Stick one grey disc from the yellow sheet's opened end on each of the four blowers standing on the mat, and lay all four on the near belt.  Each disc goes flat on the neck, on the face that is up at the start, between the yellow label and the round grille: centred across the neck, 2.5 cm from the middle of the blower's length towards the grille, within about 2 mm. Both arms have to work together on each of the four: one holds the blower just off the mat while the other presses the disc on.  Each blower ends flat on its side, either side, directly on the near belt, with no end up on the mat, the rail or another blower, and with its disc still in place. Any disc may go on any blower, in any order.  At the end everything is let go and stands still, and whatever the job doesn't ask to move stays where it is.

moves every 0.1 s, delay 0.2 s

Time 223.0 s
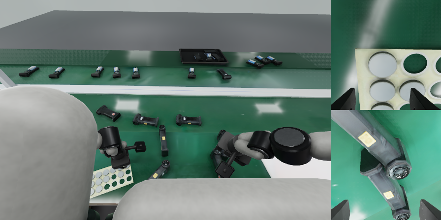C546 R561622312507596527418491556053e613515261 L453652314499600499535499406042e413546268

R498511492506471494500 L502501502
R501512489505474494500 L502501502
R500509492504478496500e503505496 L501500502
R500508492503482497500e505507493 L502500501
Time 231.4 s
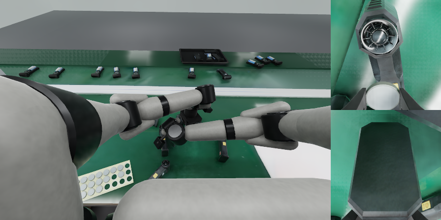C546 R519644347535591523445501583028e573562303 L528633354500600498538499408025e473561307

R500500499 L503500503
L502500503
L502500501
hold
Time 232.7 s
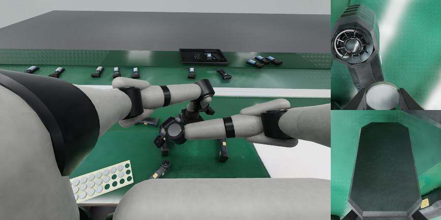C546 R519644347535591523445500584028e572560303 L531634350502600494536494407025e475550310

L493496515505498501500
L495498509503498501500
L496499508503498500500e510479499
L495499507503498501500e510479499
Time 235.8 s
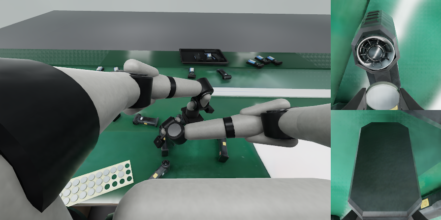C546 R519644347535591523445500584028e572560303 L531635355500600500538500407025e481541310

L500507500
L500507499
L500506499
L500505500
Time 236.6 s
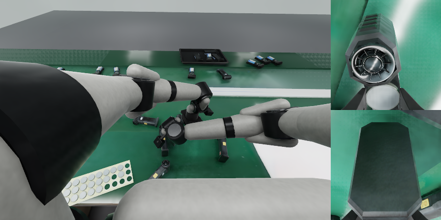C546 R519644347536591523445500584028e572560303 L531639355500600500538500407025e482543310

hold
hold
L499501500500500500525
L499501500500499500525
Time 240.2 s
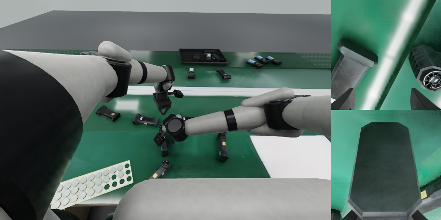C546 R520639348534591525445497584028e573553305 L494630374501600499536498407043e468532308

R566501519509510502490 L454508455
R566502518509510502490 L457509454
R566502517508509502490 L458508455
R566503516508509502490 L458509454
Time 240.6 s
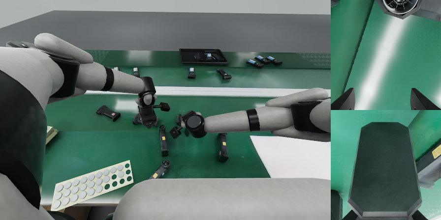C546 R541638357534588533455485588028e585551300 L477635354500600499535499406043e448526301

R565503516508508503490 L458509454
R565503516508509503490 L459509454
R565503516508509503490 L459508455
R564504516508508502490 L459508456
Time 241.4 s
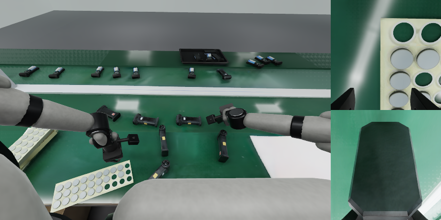C546 R593638376536580549480456587028e605552286 L443644315499600500534500406043e425520280

R562504515508508503490 L495522492
R560503516509508503490 L501516497e496515502
R553507513508507503490 L505508501e497510500
R544512512507506503490 L502503501
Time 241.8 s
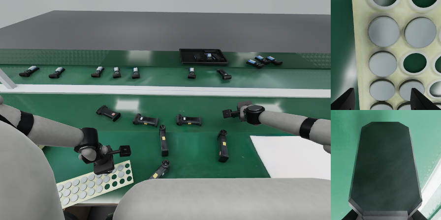C546 R616638383540575553490446583028e606555284 L439651309499600499535500407043e423523278

R519525509504503503490 L498501496
R504534505502501502490
R492534503
R489528503501498503490
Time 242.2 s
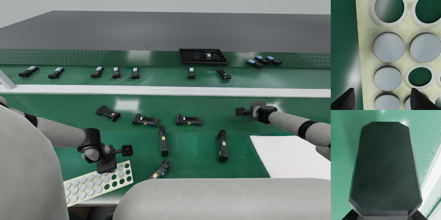C546 R634642388544571555498439579028e603561287 L440653310500600501535500406043e422526278

R494517503
R497507504
R498502503
R498500502
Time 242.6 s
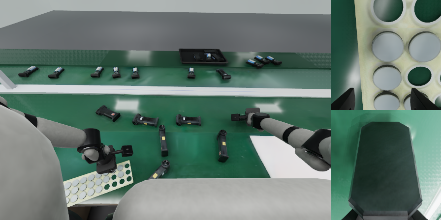C546 R632653387541572556499439579028e597568289 L440653310500600501534500406043e422526278

R497500502
R497500502
R498500502
R497500502
R498500502
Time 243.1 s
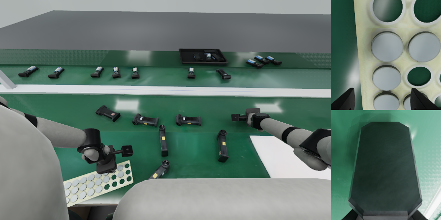C546 R632653387542572556499439579028e596568290 L440653310500600501534500406043e422526278

R498500502
R498500501
R498500501
hold
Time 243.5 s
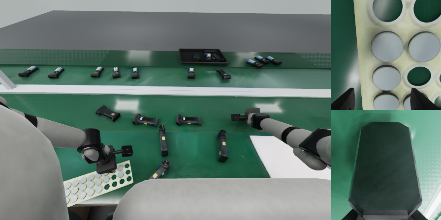C546 R632653388541571556498439579028e596568290 L440653310500600501534500406043e422526278

R499500500500500500517 L499506499
R499500501500500500517 L499511497
R500499501500501500516 L499514497
L501514499
L503511502
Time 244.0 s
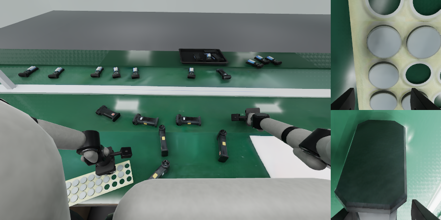C546 R632653388541571557498438579042e596568290 L439655308499600499535500406043e422527278

R501501498 L505509504
R501501494 L504505505
R502500490 L504502504
R502501485 L503500504
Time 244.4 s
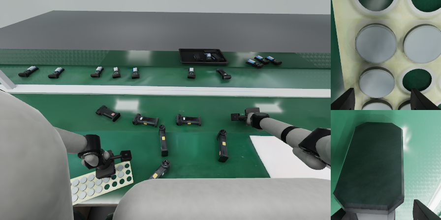C546 R631653388541571557499438578043e597568289 L438659307499600499535499406043e423530279

R506502479 L503500504
R507495478 L503500504
R507486479 L503500504
R508477485 L502500503
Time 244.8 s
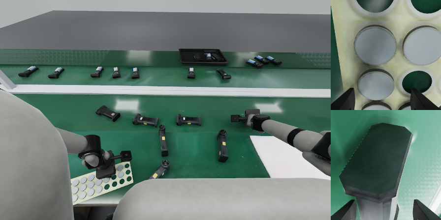C546 R630652384540572557499438578043e601566286 L438659307499600499535499406043e423530279

R509471489 L502500503
R508476493
R507485495
R505496495
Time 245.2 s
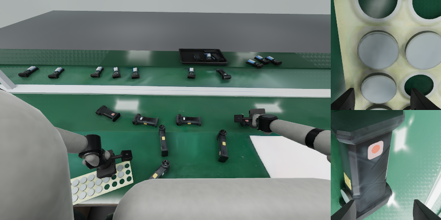C546 R630643379540571558499437578044e608559281 L439659308500600500535500406043e423530280

R503501495
R502503495
R502502495
R502501497
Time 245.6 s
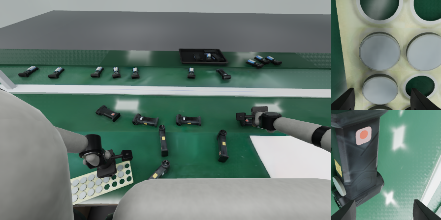C546 R631641379541571558499437578044e610557280 L439659308500600500535500406043e423530280

R502501498
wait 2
L499497499
L498494498
L500496500
L504498503
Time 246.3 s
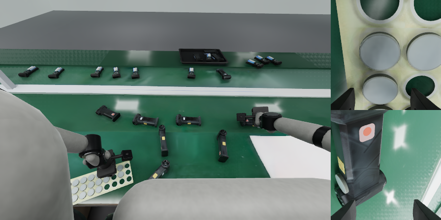C546 R632641378541571557499438578044e610557280 L440659308500600500534500406043e423530280

L502502501
L500504499
L500503500
L500503498
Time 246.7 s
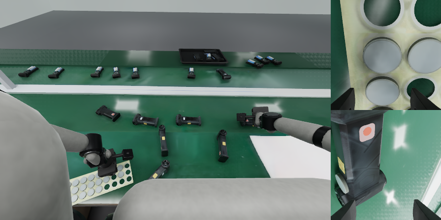C546 R632641378541571557499438578044e610557280 L440658309500600501534500406043e423530280

L499502498
hold
hold
hold
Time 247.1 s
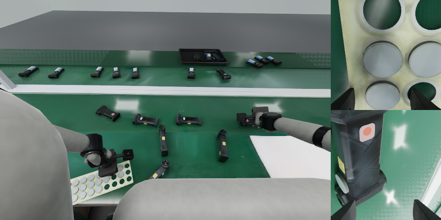C546 R632641378541571557499438578044e610556279 L440659309500600500534500406043e423531280

hold
R495498497498497499511 L499500500499500500495
R490496493497494498511 L499500500499500500495
R478488486495487495506 L500500500500500500492
R471479482494481493500 L501500499500500500492
R465474476491477491500 L500500499500500500492
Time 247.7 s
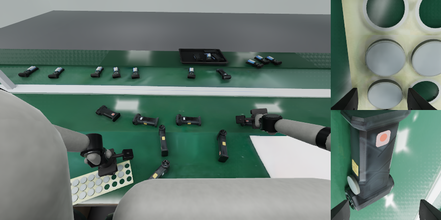C546 R627641374538573556490443581053e612552277 L440659309500600500534500406036e423531280

R464473473490474490500 L500500499500500500492
R458477472490472491500 L500500500500500500492
R458481472490473491500 L500500500500500500492
R457488471489473491500 L500496499500500500492
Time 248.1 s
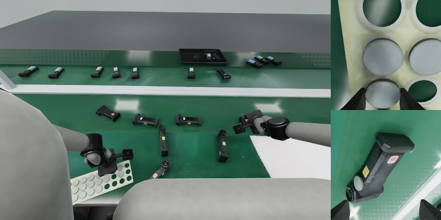C546 R613635363529577557460456580053e616540272 L440659309500600500534500406026e423531280

R455491471489472491500 L499492498500500500495
R455494471489472491500 L500486499500500500495
R455495470489473491500 L496481500500499501506
R457496472490474491500 L496482500
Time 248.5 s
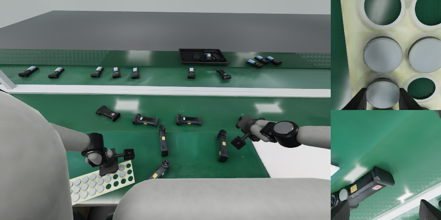C546 R595632349518583552427476564053e617529267 L441658309501600500533500406025e423530280

R458496474491475492500 L497485500
R466497480493479493500 L497492499
R471497484494483495500 L497497498
R479498491496488497500 L498500498
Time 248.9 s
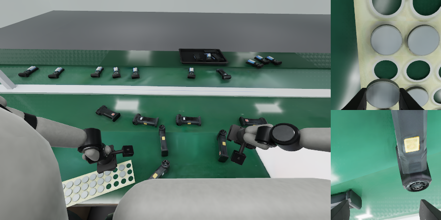C546 R580631336512589544408494538053e616525265 L441651310500600501534501406025e422525278

R484498494498491498500 L498500498e496502495
R491499498499495499500 L498500498e496502495
R493499499
R495499502
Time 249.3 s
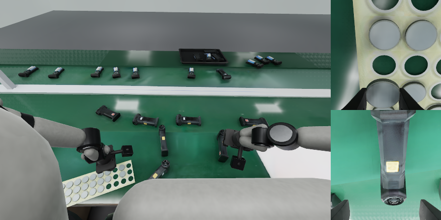C546 R574631331511591541403500525053e615524266 L440651310500600501535501406025e422525277

R496499502
R496499502
R497499501
R497499501
R498499501
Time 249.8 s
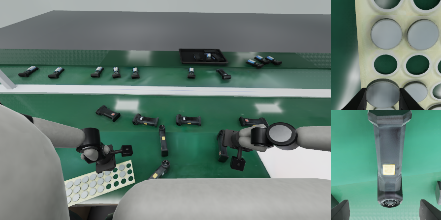C546 R573631331510591541403500524053e615524266 L440651309500600500534500406025e422525276

hold
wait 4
R500506501
R499512501500499500500
R499525502
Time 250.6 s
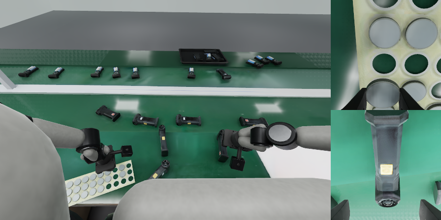C546 R572631331510591541403500523053e615525266 L440651309500600500534500406025e421525276

R501535501501498500500
R499535500
R499530500
R499521501
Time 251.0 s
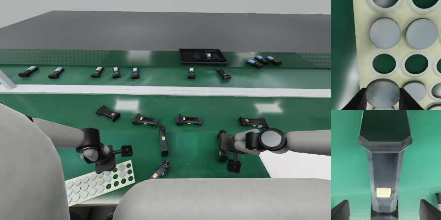C546 R572640332509591541402501520053e614530270 L440651309500600500534500406025e421525276

R500515501
R501506503
R501502503
R502500504
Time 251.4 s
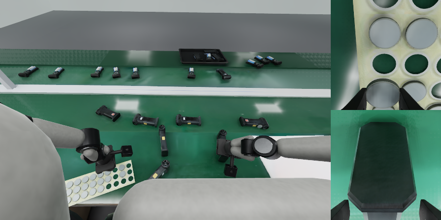C546 R571648331509591540402501520053e614536273 L440651309500600500534500406025e421525276

R502500504
R502500504
R502500503
R501500502
hold
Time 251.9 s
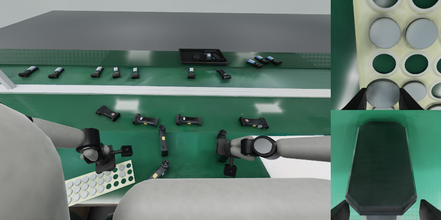C546 R571648331509591541402500520053e613536273 L440651309500600500534500406025e421525276

hold
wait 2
R500500500500500500460 L500494500
R500500500500500500460 L501488501
R500500500500500500461 L507484511
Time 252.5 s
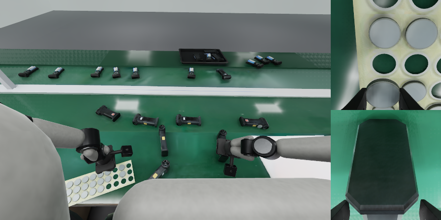C546 R572648332509591542402500520047e613537273 L440651309500600500534500406025e421524276

R500500500500500500473 L513482521
R500500500500500500473 L526484532
R500500500500500500473 L538485543
L544486548
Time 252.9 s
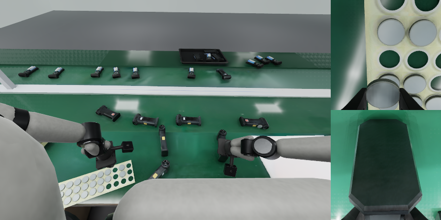C546 R572648332509591542402500520028e613537273 L442645313498600499536500407025e422522277

L541487546500500500500
R500495500 L541487545
R500489500 L543487546
R491487501499504500490 L543487545500500499500
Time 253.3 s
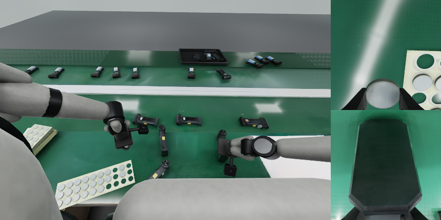C546 R572648332509591542402500520028e613536273 L457640332499600500536500407025e429524287

R486486504499507500490 L544487545
R470492508500513500490 L544488545
R456495516501518500490 L545488545
R441498517500520502490 L546487544500500500500
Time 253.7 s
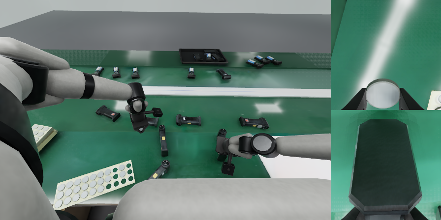C546 R568644333515590540405502531028e612538276 L474633353500600500537500407025e443527299

R435500514499521502490 L547488541
R435501514499522502490 L550491533
R436501515499522502490 L553493526
R442501513499521501490 L556497513
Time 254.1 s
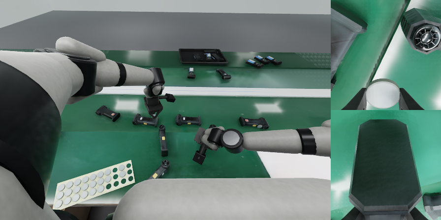C546 R548643340524590536417500555028e604550285 L487629369499600500539500408025e458530306

R445500512499519501490 L557499505
R454498511500514501490 L555502494
R463498508500511501490e460505520 L552502488
R476499505500508500490e470495517 L544503479
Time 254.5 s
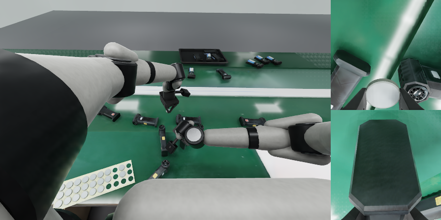C546 R528644345533591526436501577028e586564296 L506627375499600500538500408025e475533310

R484497504500505500490 L538503473
R491497502 L529503464
R497499499 L519504462
R502501499e494486508 L513506468
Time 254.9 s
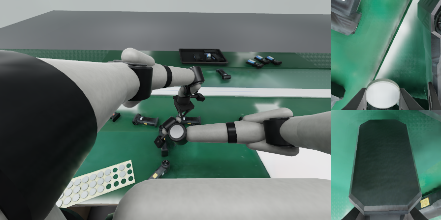C546 R519644347535591524445499583028e575565301 L523628366499600500537500407025e481536310

R502501498e493483509 L504509478
R500497502 L502510488
R498497502 L505510494
L504506499
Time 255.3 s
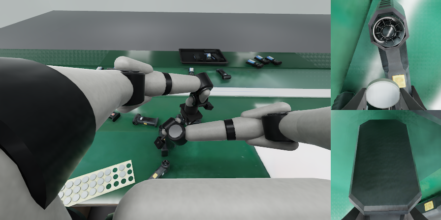C546 R519644347536591522445501584028e573562303 L529630355499600500537500407025e477540310

Re496491504 L502502501
Re496492504 L504500501
L503499501
R503501501 L503499501
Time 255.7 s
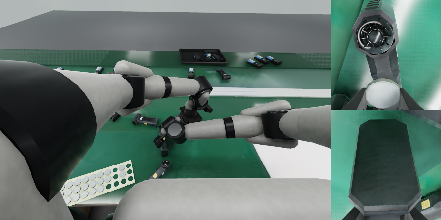C546 R518643347535591522445500584028e573561303 L528632354499600498538499407025e477542310

R502501500 L502499501
L503500501
L502500500
hold
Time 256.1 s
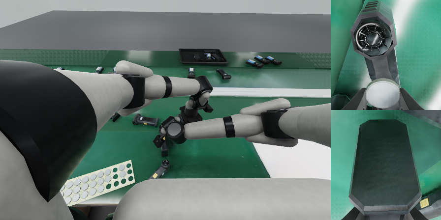C546 R519643347535591523445500584028e572560304 L529632354499600499538499407025e477542310

hold
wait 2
L500505500
L501509501
L502509500
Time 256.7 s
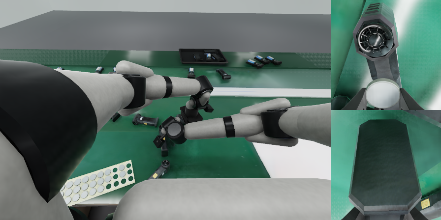C546 R519643347535591523445500584028e572560304 L529632354500600500538500407025e478542310

L503508498
L503505498
L501503498
hold
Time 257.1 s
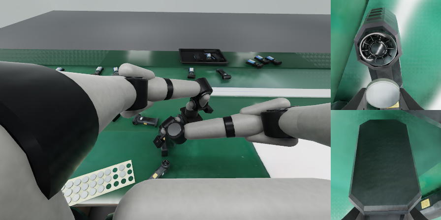C546 R519643347535591523445500584028e572560304 L530635355500600500538500407025e479543310

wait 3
L499504499
L498506499
L499509499
L499510500
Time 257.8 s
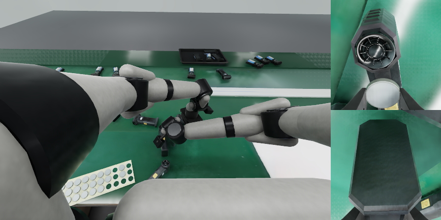C546 R519643347535591523445500584028e572560304 L530636354500600500538500407025e479544310

L500507500
L500503499
hold
hold
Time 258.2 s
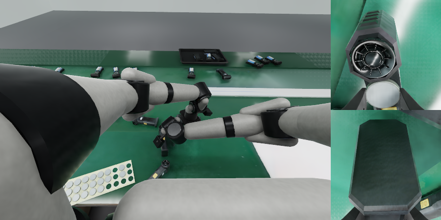C546 R518643347535591523445500584028e572560304 L529639354500600500538500407025e480546310

L500502500
L500505500
L500504500
L500502500
L498502499
L498502499
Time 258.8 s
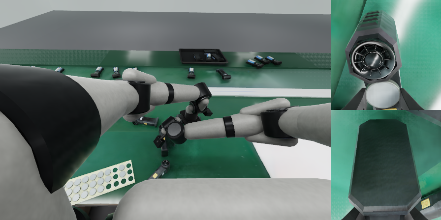C546 R519644347535591523446500584028e572560304 L530639354500600500538500407025e480546310

L499502499
L500502499
L499502499
L498501500
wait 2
L500500500500500500525
L500500500500500500525
L501499501500500500517
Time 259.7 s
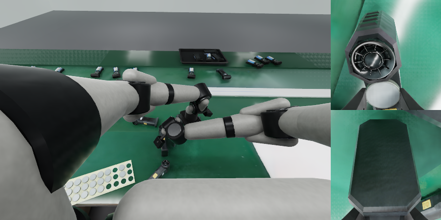C546 R519644347535591523445500584028e572560304 L530640354500600500537500407029e480546310

L501498502
L500498501
hold
hold
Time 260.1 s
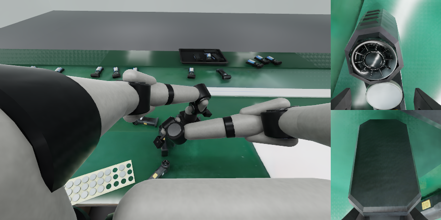C546 R519644347535591523445500584028e572560304 L529640354499600499538500407049e480546310

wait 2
L500497500
L500493500
L500485501
L498478500
L496484503
